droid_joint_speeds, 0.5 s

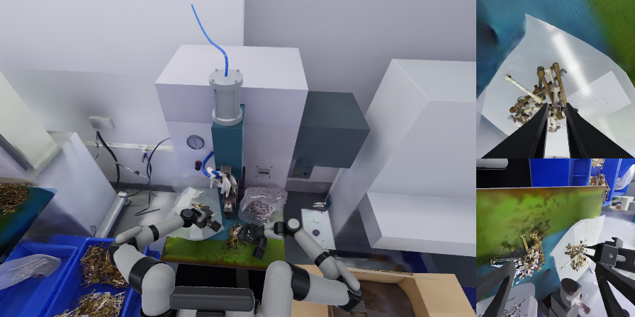R joints -13 63 -24 -123 -44 -53 -39, 354 -77 161, 4 67 -74, 4 74 67, 90. L joints -49 44 -68 -95 -31 13 -54, 485 138 76, 24 -6 -97, -81 54 -23, 19. Camera -122 -59 1201, 69 2 -72, 3 -100 0

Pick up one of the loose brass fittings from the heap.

[0.00, 0.00, 0.00, 0.00, 0.00, 0.00, 0.00, 0.01, 0.03, -0.03, 0.01, 0.06, -0.02, -0.02, 0.02, 0.79]
